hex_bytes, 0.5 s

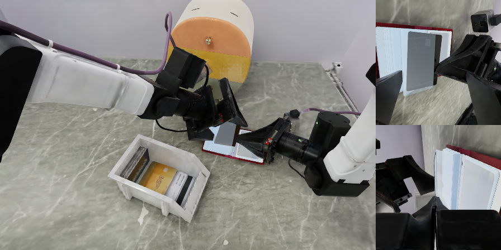R 145 460 369, -75 19 63, 20 98 -6, 0. L 107 439 379, 73 59 34, 66 -73 -15, 91. Camera 501, 2 75 66, 100 -3 0

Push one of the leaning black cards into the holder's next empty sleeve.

8207EB8037D58137DDFFF8007F980080B8007FE014
